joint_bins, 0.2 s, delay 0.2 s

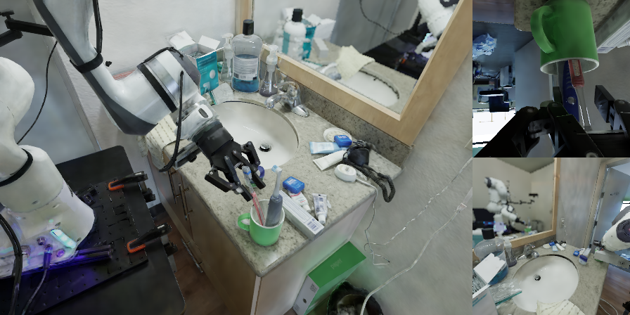R joints -22 -1 14 -157 -101 130 153, 407 -212 131, 27 -81 -52, 95 31 2, 41. Camera 177 -518 597, 37 62 -70, 87 -50 1

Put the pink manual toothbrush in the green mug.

132 123 128 126 133 127 125 144
